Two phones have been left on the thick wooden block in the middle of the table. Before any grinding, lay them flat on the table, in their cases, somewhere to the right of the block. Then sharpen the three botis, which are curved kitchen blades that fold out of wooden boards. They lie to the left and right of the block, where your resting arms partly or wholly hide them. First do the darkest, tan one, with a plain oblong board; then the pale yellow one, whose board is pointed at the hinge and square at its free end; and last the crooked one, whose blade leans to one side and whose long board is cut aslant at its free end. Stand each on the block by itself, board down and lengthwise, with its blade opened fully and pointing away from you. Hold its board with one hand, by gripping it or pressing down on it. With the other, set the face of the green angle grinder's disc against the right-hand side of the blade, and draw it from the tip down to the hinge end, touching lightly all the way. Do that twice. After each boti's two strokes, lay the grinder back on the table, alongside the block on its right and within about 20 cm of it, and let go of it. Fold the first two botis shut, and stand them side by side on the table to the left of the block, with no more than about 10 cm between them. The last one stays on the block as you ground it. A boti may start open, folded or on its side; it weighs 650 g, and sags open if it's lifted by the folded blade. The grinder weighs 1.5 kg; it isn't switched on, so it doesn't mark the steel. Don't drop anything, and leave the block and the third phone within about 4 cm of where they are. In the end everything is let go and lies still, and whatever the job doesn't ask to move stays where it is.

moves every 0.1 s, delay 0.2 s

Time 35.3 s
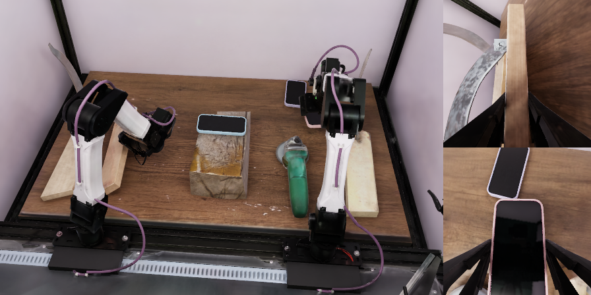C544 R582749543496585552600501506075 L424753513438548562561579499025

R529481539510515498490 L491498488501497509528
R530483538509515498490 L492502487499498507528
R528480538509514498490 L493503487499498507526
R528483538509514498490 L494504486498498507500
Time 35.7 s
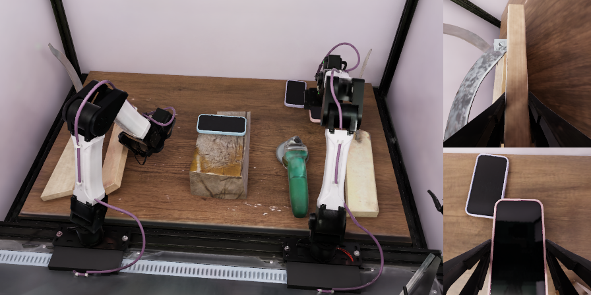C544 R588752553503585553600501494075 L424752513438548562561579500038

R526486532508514498490 L495502486498498507500
R522487528508511498490 L499501486498498507500
R519489524509509498490 L503499486498498507500
R514489517509506497490 L507498486498498508500
